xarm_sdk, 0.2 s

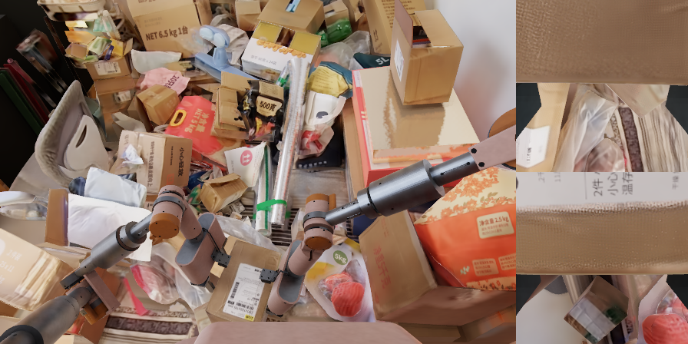R 297 5 294, 2 25 -97, 95 -32 -6, 78. L 348 149 298, -14 -23 -96, -95 30 6, 78. Camera 8 24 1074, 67 3 -74, 1 -100 -2
right.set_servo_cartesian([297.2, 4.5, 294.5, -176.3, -14.2, 70.7])
right.set_gripper_position(850)
left.set_servo_cartesian([348.1, 149.1, 298.0, 176.3, -15.0, -106.5])
left.set_gripper_position(850)

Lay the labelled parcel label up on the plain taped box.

right.set_servo_cartesian([268.1, 54.4, 298.0, -175.8, -15.1, 67.9])
left.set_servo_cartesian([325.0, 179.8, 295.0, 175.8, -16.7, -109.9])
